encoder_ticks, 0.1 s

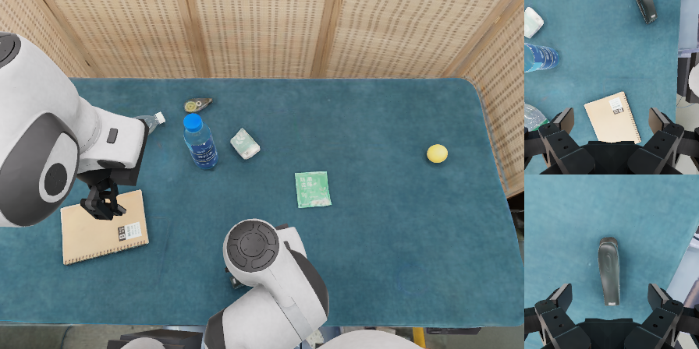R joints 23 -11 29 -166 12 156 62, 233 14 110, 2 1 -100, -91 -41 -2, 85. L joints 0 -40 0 -153 -1 113 46, 333 250 316, -1 -2 -100, -100 0 1, 85. Camera 147 -10 879, 37 4 -93, 8 -100 0
2310,1919,2375,163,2185,3825,2749,85,2050,1598,2053,307,2036,3332,2571,85

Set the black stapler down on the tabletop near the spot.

2284,1986,2389,182,2127,3857,2793,85,2050,1598,2053,307,2036,3332,2571,85
